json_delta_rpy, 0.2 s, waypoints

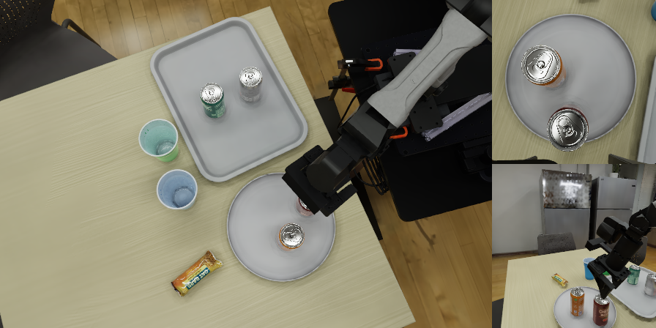R 289 164 155, 39 19 -90, 42 -91 -1, 74. Camera 490 322 1104, -6 -25 -97, -97 25 -1

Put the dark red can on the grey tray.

{"arm": {"position": {"x": -4.2, "y": -1.7, "z": -3.7}, "rotation": {"roll": -0.4, "pitch": 0.2, "yaw": 0.1}}}
